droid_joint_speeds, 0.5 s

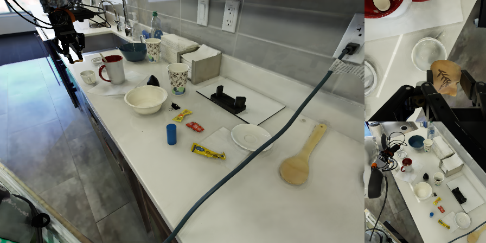R joints 9 26 33 -106 -19 123 -42, 491 375 116, -3 -7 -100, -100 -4 3, 38. Camera 80 -399 393, 66 40 -64, 51 -86 0

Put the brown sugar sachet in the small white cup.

[0.00, 0.00, 0.00, -0.01, 0.00, 0.01, 0.00, 1.00]
